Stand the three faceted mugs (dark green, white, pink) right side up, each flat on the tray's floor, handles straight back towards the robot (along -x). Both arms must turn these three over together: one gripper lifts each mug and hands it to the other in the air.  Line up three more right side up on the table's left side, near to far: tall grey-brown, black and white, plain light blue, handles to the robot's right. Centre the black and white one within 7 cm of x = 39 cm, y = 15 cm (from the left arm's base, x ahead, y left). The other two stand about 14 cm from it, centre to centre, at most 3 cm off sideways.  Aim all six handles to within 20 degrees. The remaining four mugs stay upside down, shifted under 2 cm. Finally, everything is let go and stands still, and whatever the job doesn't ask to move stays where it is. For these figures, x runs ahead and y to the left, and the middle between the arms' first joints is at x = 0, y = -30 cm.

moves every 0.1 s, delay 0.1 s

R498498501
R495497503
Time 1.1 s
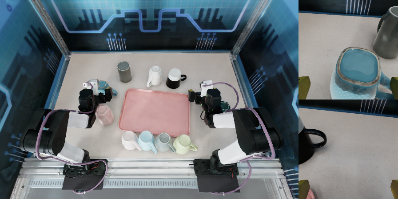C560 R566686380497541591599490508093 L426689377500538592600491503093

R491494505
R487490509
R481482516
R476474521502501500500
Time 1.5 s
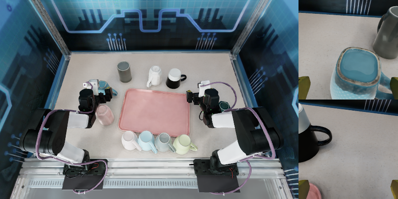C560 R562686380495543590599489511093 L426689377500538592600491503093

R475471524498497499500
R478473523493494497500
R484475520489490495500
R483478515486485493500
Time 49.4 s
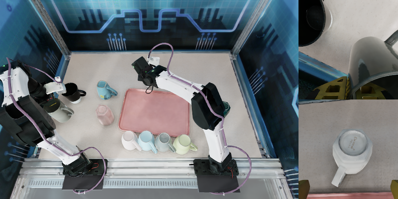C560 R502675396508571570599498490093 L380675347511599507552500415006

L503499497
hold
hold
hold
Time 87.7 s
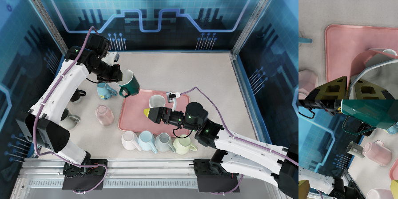C560 R496649329406513533528583548093 L460652363531590530595470491007

R503536486514485469500 L487527495502486518494
R504537485514484469500 L491525499503485515494
R505540485513483468500 L493523503504485513494
R506542485513483468500 L495521505505485511494
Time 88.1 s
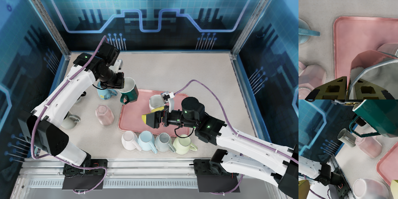C560 R495650326407528524537569563093 L461659359518594530598484491007

R507543484512482468500 L496521506505485510494
R508542482512481468500 L496522506505485509494
R510540483512480469500 L496522506505486508494
R512539483512480469500 L495522506504486508494
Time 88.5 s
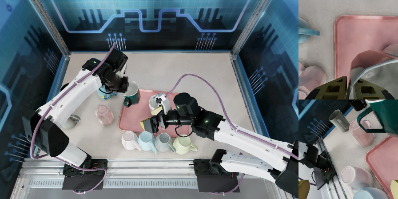C560 R493653323412545516540552575093 L463664358512594532599490491007

R515539484512480469500 L494521507504486507494
R516538485512480469500 L493520507504486506494
R518538487512481468500 L491522507503487506494
R520537488512481468500 L490521507503487506494
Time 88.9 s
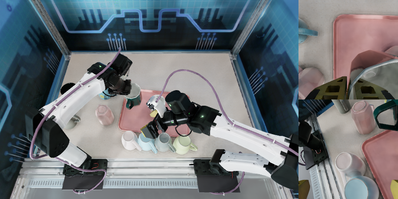C560 R491657319420560507535536587093 L465667357510594534599492492007

R521537489512480468500 L490519507503487505494
R523536489511480468500 L490518507503487505494
R524535490511481469500 L490517506502488505494
R524532491509484473500 L490515506502488505494
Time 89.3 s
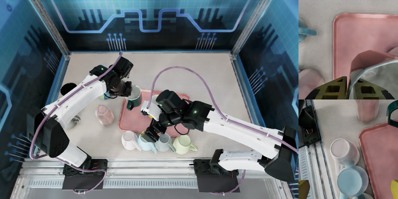C560 R490660316433574503526520594093 L465670358509593535599493493007

R525530491508485473500 L490514506502488505494
R525529492508484473500 L489515505502488505494
R523527493506486476500 L489515505501488505494
R524526493506487477500 L488515504501488505494
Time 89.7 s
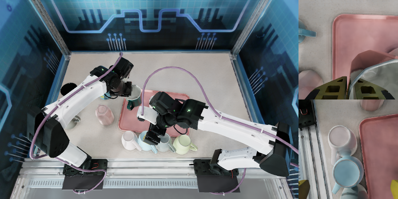C560 R491663313444583502517509598093 L465671358509593535599493493007

R524526493505487478500 L489514505501488505494
R522522494504489481500 L489514504501488505494
R521521495503492483500 L489513504501488505494
R520519496502493485500 L488513504501488505494
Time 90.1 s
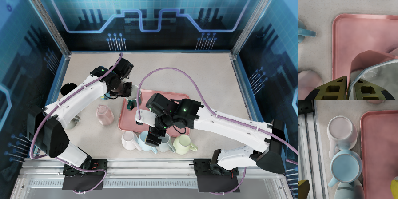C560 R491665312451587502511504599093 L465672358509593535599493493007

R519518496501494486500 L488513504501488505494
R518518496501494487500 L489513504501488505494
R518518496501495487500 L489511504501489505494
R517516496500495488500 L492507505502491504494
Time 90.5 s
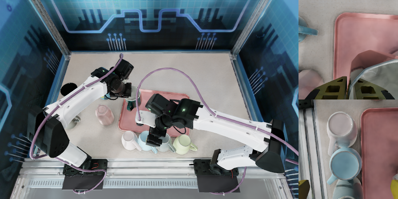C560 R492667312454589502509502600093 L464673358507593535600494496007

R514512496499496491500 L494506504501493503494
R510508496499498494500 L496505503500495502494
R506504498 L498503501
R503502499
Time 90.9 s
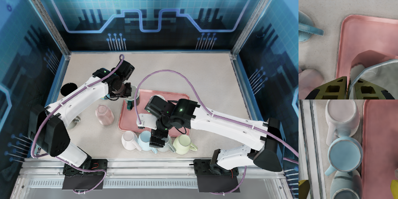C560 R495670311461592501506501600093 L463675359502593537600497503007

hold
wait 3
R497506499 L501505498500500500494
R495511499 L502510498500498500494
R491521498 L504518496500494500494
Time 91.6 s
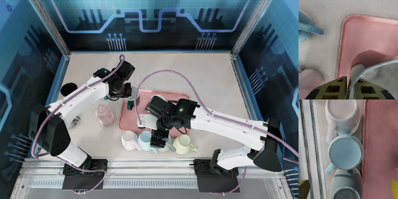C560 R496671310462593501505501600093 L463676359501593537600497504007

R487529497 L506523495500490500494
R482534499 L505525497501490500494
R478534501501502504500 L503525499501491500494
R477530504502503505500 L500521502502494499494
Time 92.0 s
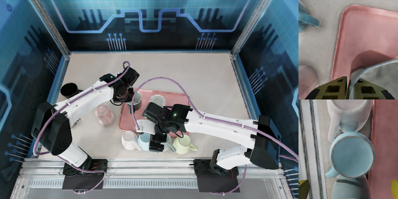C560 R495680308466594498503503600093 L465683356498594535599498510007

R477527506502503506500 L500517505502496499494
R479520506502503506500 L500513505502497499494
R481517506502502506500 L500511505502498499494
R484513505502502505500 L499510503
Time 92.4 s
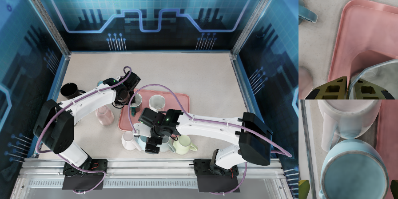C560 R491689308466594499504503600093 L465688356497594535599498513007

R486512504501502505500 L499509502
R489508503501502504500 L498508501
R492506502501502503500 L497508500
R493503502501502503500 L496508499
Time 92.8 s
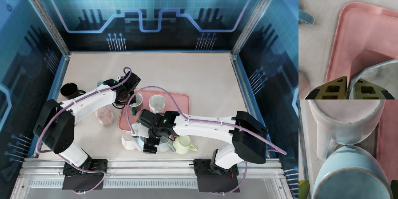C560 R488691309464593500504502600093 L466689357499593537599496514007

R494503502500502503500 L496508498
R495503502500502503460 L496508498499499502534
R495504502500502502460 L496508498499499502534
R497503501500502502480 L495508497498499502523
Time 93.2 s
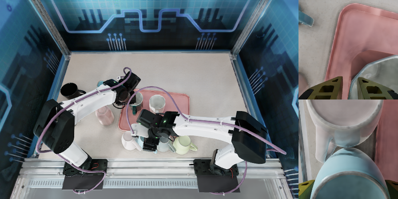C560 R488691309463593501504501600074 L466689358499592539599495514028

R497503501500502501479 L495507495497500503500
R497503500500501501479 L496505496498500502500
R498503500 L496503496
R498499500 L497500496
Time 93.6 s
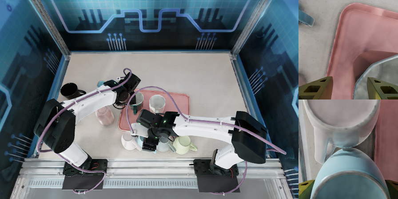C560 R487691310463593501506501600075 L465690358498592538599496515040

R499495500 L497495496
R499489500 L498489495
R499483500 L498484494
R499476500 L499477494
R499469500 L499470493
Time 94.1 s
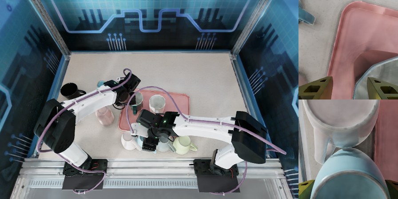C560 R487691310463593501506501600075 L465690357497593537599497515040

R498463500 L501462493
R496459501 L500457492
R497456500 L499449486504500493500
R499453499501499503490 L497443481507499487500
